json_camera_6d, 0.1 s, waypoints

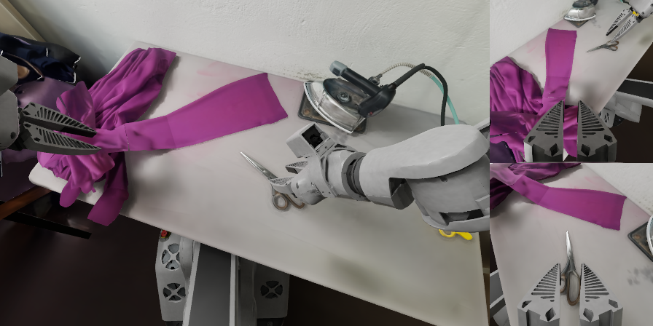R 93 32 516, -30 6 95, 75 -60 27, 50. L -326 -46 430, 36 19 91, 44 83 -35, 35. Base. Camera 552, 2 -39 -92
{"right": {"position": [0.093, 0.032, 0.516], "rotation": [-0.588, -0.798, -0.130, 0.753, -0.599, 0.273], "gripper": 0.050}, "left": {"position": [-0.326, -0.046, 0.430], "rotation": [0.821, -0.529, -0.214, 0.441, 0.826, -0.350], "gripper": 0.035}, "base": [0.000, 0.000, 0.000]}

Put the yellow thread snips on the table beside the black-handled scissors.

{"right": {"position": [0.100, 0.034, 0.513], "rotation": [-0.586, -0.801, -0.122, 0.754, -0.595, 0.279], "gripper": 0.052}, "left": {"position": [-0.325, -0.046, 0.430], "rotation": [0.822, -0.527, -0.217, 0.439, 0.828, -0.349], "gripper": 0.036}, "base": [0.000, 0.000, 0.000]}
